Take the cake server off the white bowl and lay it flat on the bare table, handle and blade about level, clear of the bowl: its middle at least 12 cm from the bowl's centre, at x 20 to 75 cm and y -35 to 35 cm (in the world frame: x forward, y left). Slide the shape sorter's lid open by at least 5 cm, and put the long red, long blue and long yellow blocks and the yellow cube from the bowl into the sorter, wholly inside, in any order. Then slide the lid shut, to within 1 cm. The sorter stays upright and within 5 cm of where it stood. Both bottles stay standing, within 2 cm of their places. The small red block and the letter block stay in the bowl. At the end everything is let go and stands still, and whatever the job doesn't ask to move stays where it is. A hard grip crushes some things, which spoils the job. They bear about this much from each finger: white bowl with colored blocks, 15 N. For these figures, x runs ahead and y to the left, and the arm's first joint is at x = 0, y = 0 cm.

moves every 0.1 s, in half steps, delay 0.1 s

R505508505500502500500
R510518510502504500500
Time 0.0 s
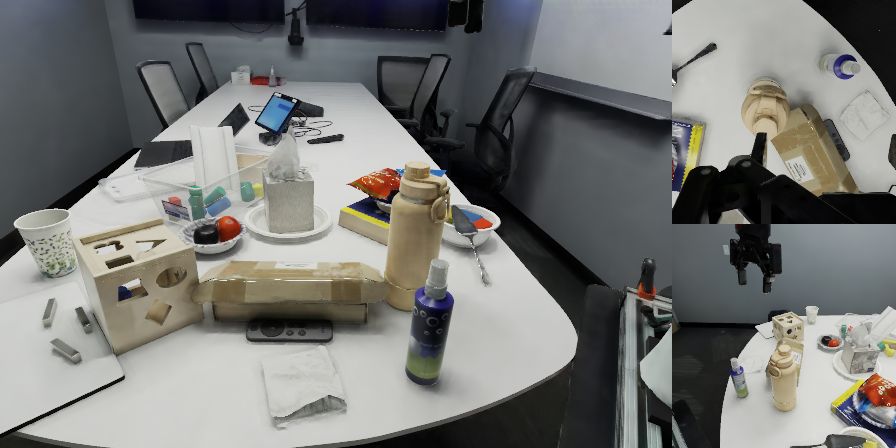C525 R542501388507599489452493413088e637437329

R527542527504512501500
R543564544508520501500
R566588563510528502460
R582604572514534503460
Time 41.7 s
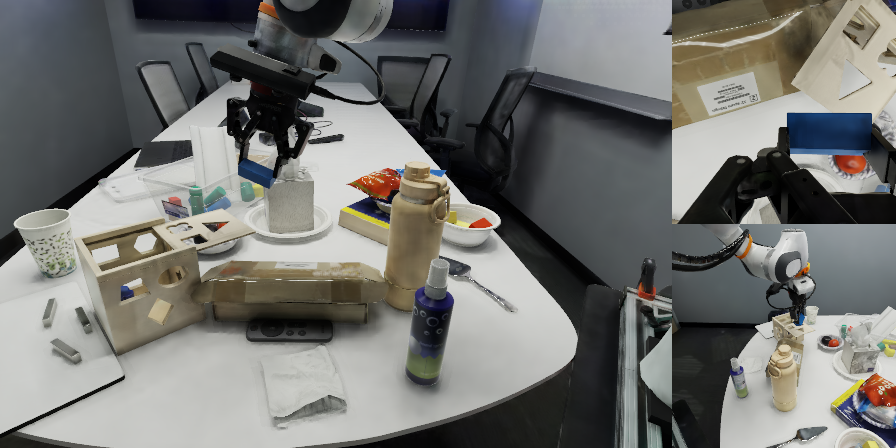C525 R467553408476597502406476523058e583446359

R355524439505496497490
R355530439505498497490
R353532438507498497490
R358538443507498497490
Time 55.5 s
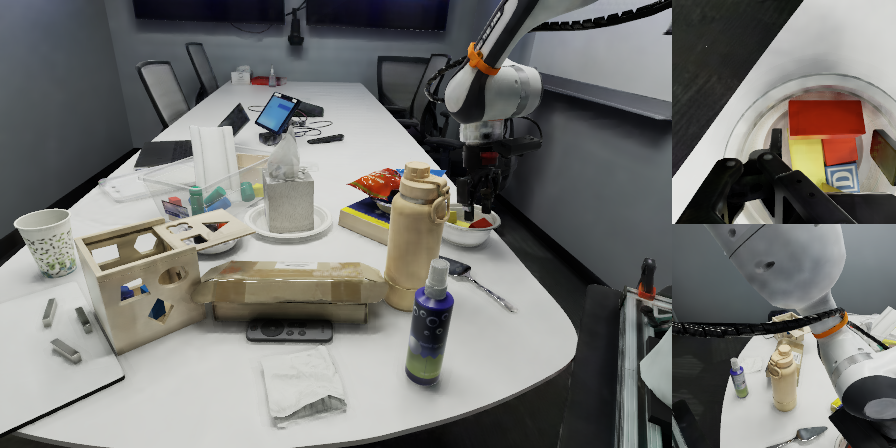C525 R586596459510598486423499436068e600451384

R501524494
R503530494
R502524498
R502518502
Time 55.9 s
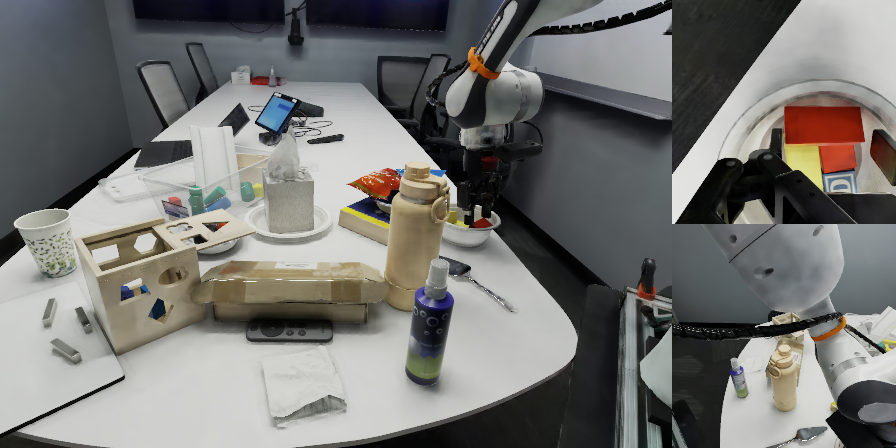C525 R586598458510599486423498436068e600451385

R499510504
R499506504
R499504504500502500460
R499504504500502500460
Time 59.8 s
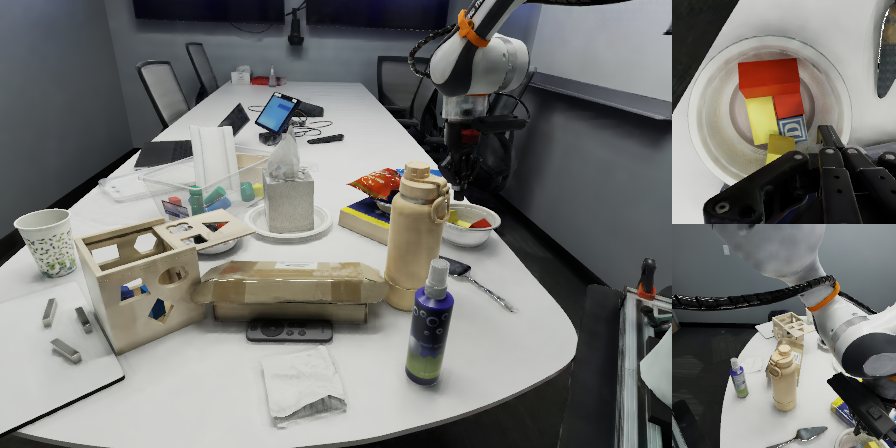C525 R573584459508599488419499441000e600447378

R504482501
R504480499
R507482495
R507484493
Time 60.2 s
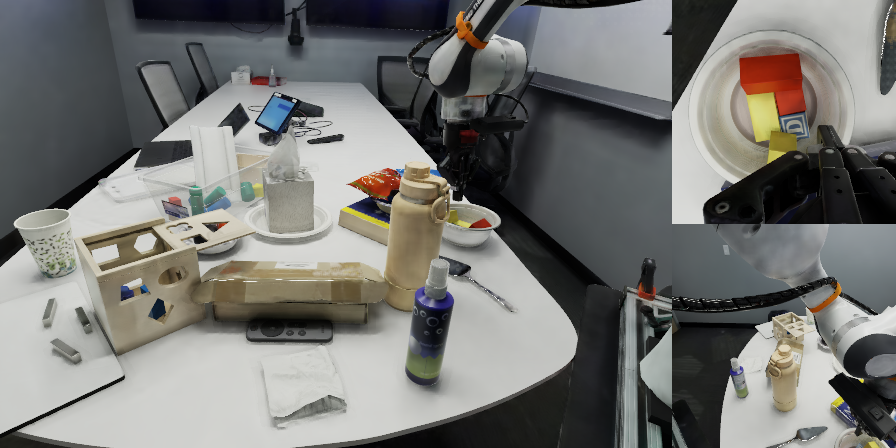C525 R572584460508599488419499441000e600447378

R508486491
R508490489
R509496485
R506500487
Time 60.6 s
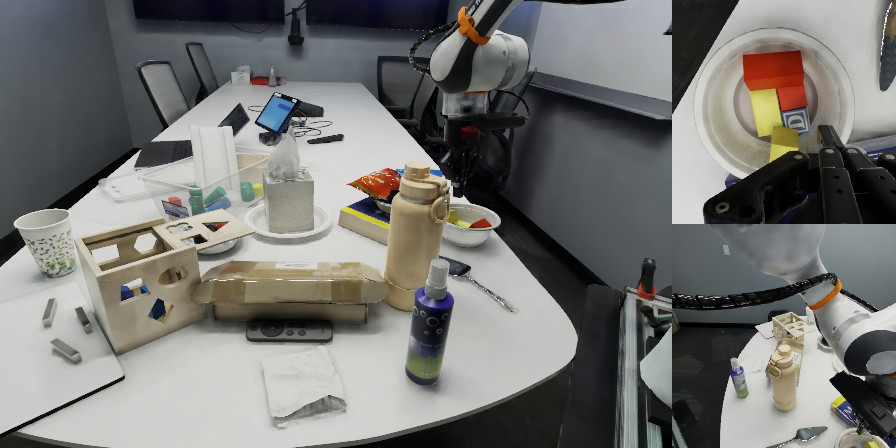C525 R573582461507599489419499441000e600447377

R504502491
R503502494
hold
hold
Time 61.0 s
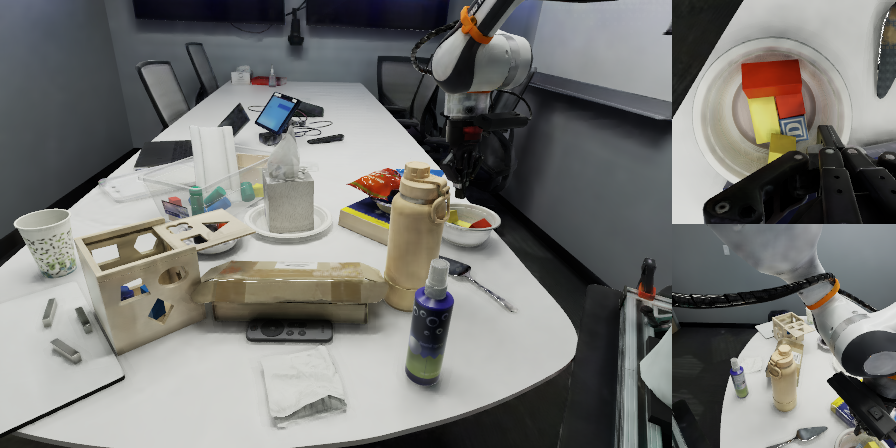C525 R573582459507599488419499441000e601446377

hold
hold
R506500503498500500540
R511502504496498499540
R529508509491494496540
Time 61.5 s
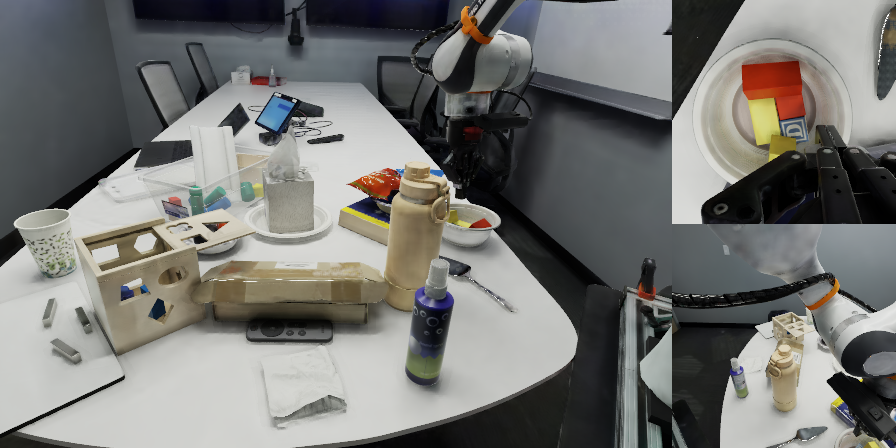C525 R574582459507599488419499441007e601446377

R544516514487490496540
R551530522487488494540
R550546527487488494536
R535550529489492494527
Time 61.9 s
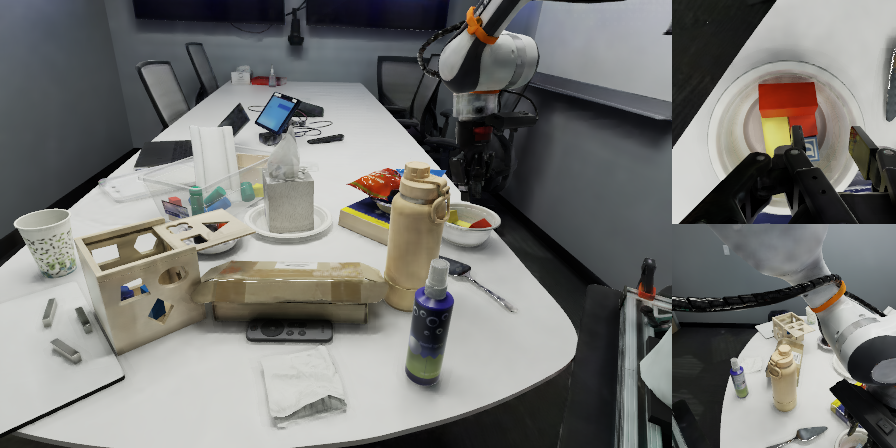C525 R581583458510598483422497437044e602447378

R524550527491494496518
R509538526492496497509
R500526522
R494516521
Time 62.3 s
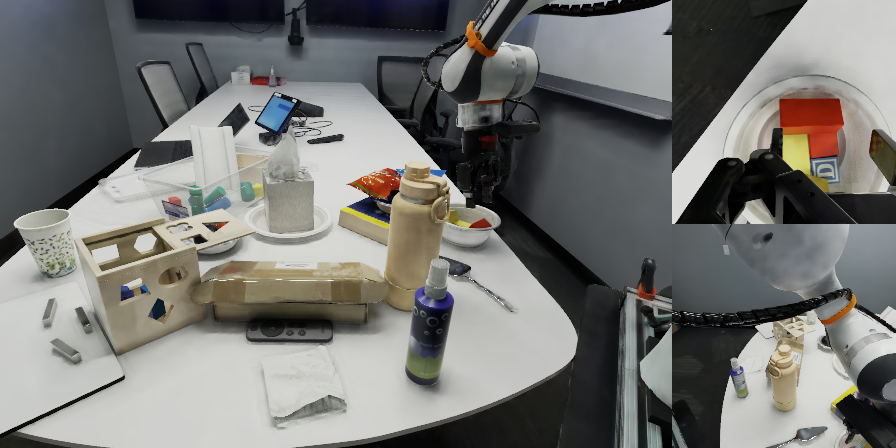C525 R585588459512597479424495435067e601449382

R492512519
R492512519
R495512517
R495514515
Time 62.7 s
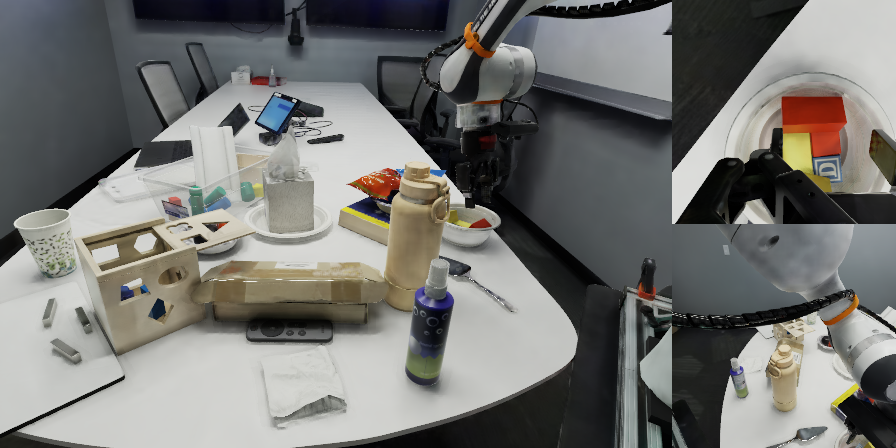C525 R585588460513597478424495435067e601450383

R496512511
R497508506
R498502502
hold
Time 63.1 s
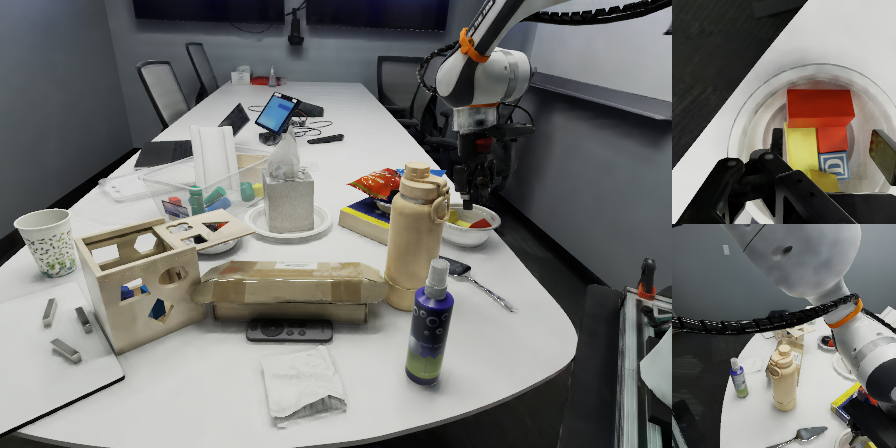C525 R585590462514597478425496435067e599452385

R498496498
R498496498
R499496496
R497496495
R497496495
R497496495
R497496495
R497496495
R499508492502500500500
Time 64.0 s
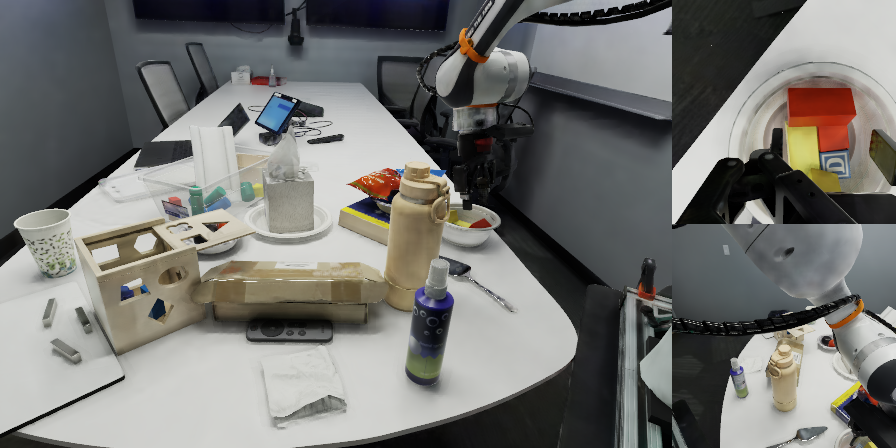C525 R585590462513597478424495435067e599452386

R501518486504500501500
R503530482
R505540483506500499500
R504534489506500499500
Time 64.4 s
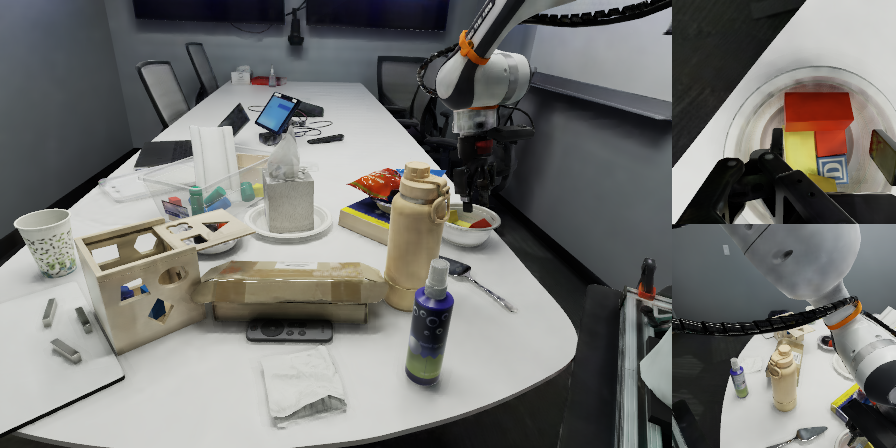C525 R585592460513597477424495435067e599452386

R501526494506500499500
R500520502506500499500
R499516504506500499500
R499516504506500499500
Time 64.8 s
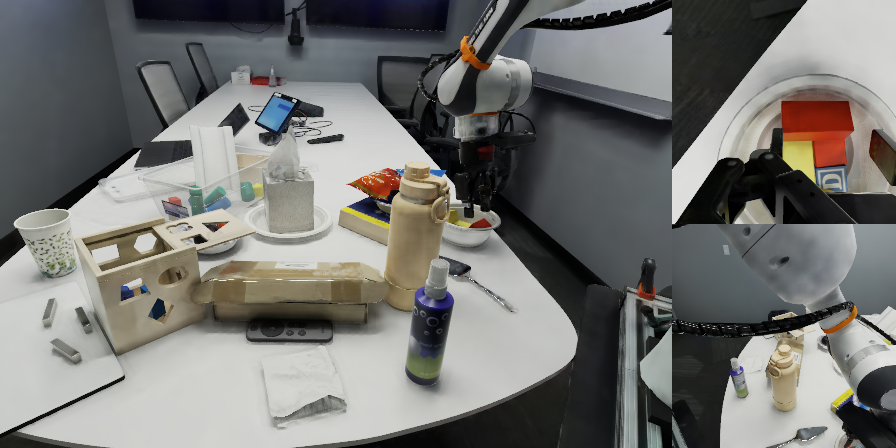C525 R585594459513597478425495435067e599452386

R499516504
R500514502
R500510502
R500506502
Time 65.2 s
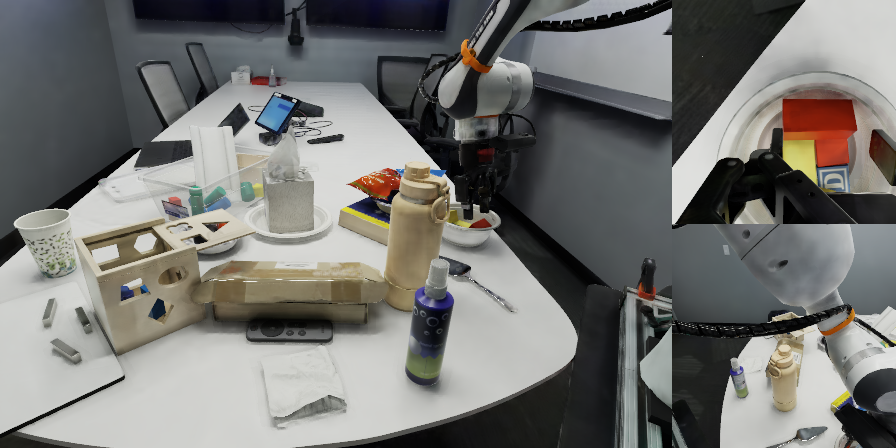C525 R585595459513597480425496434067e599452386

hold
hold
R504498503
R504498503
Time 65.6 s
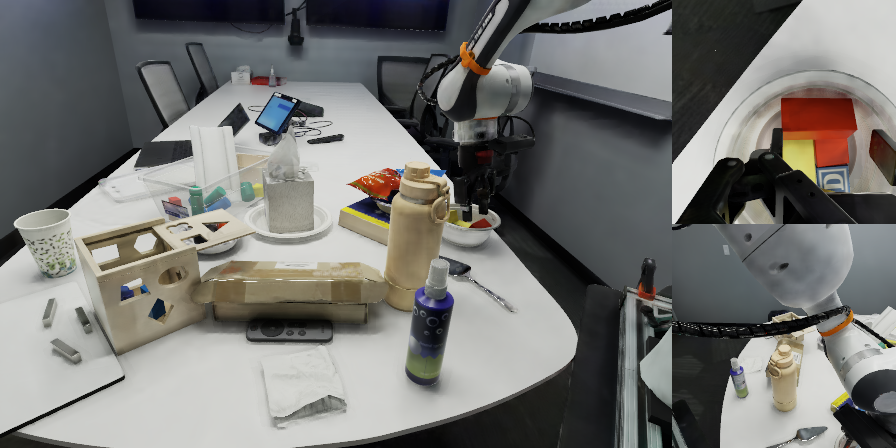C525 R585596459513597480425497434067e599452386

R504498503
R504498503
R504498503
R504498503
R504498503
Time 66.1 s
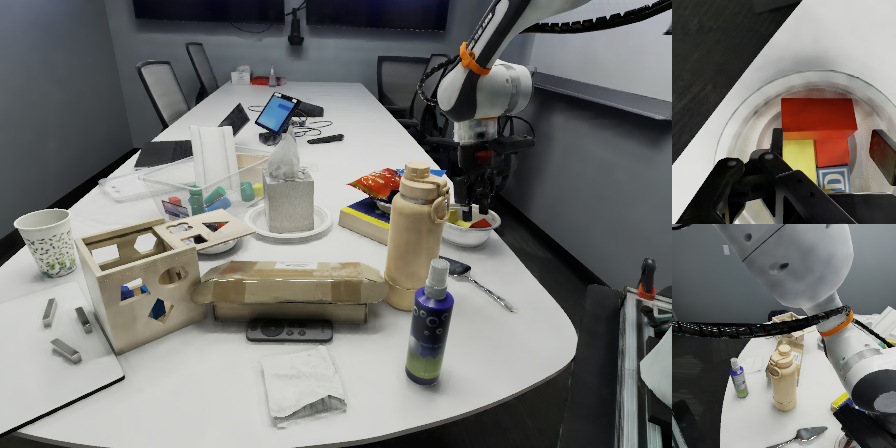C525 R585596459513597480424497435067e599452386

hold
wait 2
R500510498
R503522496
R505534495
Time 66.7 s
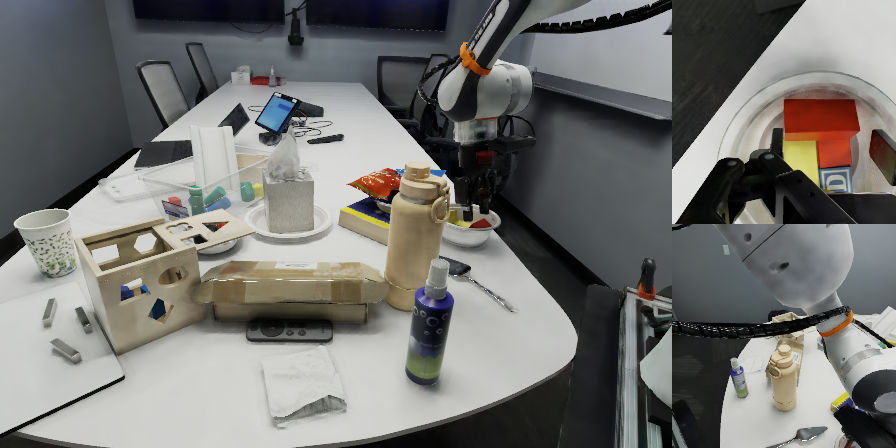C525 R585596459514597481425497434067e599453386

R505544493
R503536492
R501524492
R499512494
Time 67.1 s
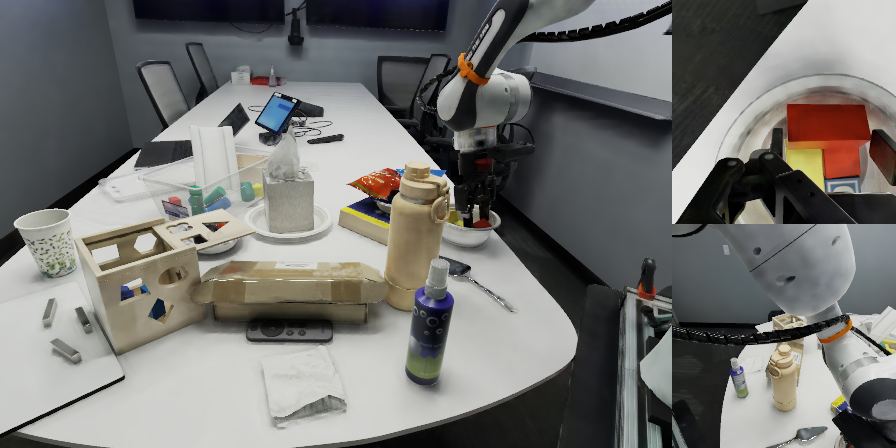C525 R586600459514597481425498434067e597454388

R499506496
R497504495500500502460
R497504495500500502460
R497504495500500502460
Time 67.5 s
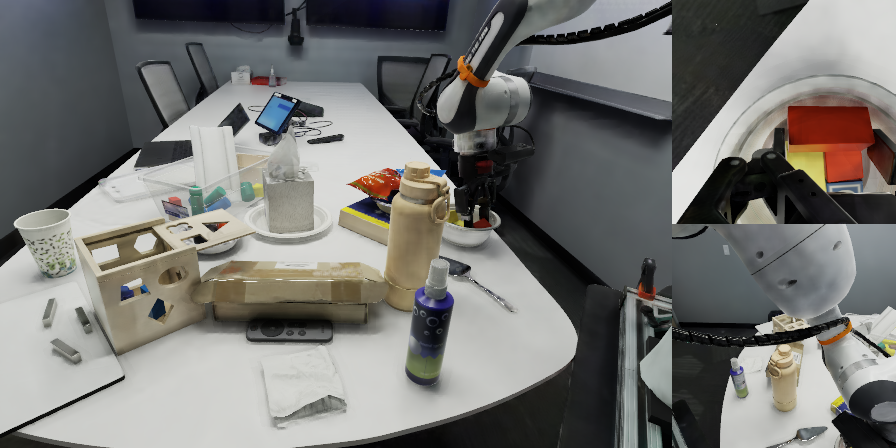C525 R586601459515597481425498434061e597455388

R497504495500500502460
R497504495500500502460
R497504495500500502460
R497504495
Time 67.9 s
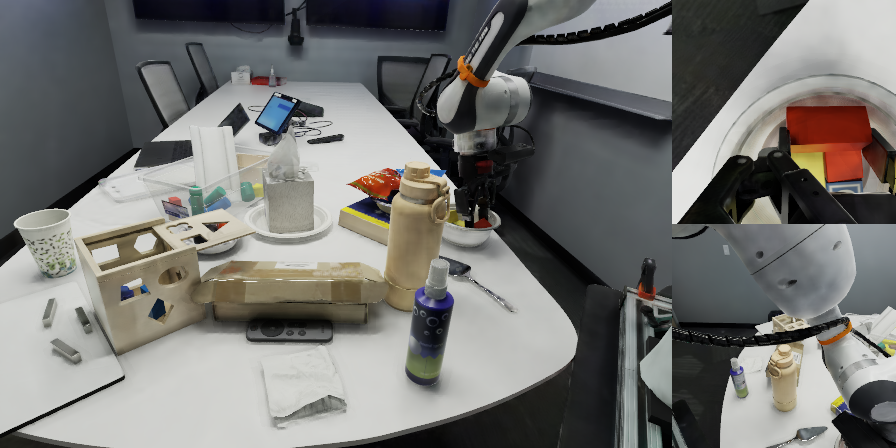C525 R586601459515597481425498434058e597455388

R497504495
R497502495
R497502495
R497502495
R497502495
R497502495
R497502495
R499502496
R499502496
R499502496
R499502496
R499502496
R499502496
R499502496
R499502496
R499502496
R496488497
R496472499
R495450503
R495428505
R487412502497494504490
R482402497495488503490
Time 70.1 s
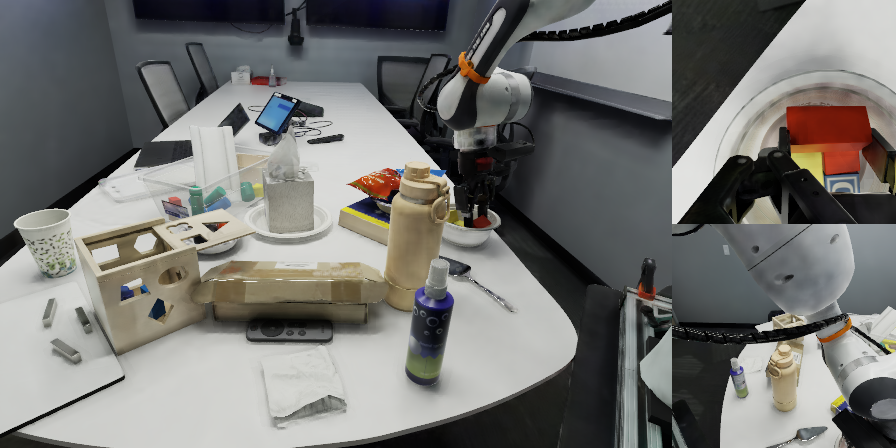C525 R585598460514597482425498434058e598453387

R458388486495476507490
R437376478494466509490
R412368468496454511490
R397366461497448514490
